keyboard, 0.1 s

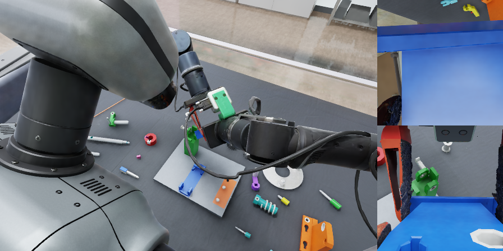R 72 421 363, -22 65 73, 92 -12 38, 71. L 66 440 389, 38 56 -73, 92 -17 35, 67. Camera 696, 0 76 66, 100 0 0

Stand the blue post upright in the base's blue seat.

R> x41 L> x35
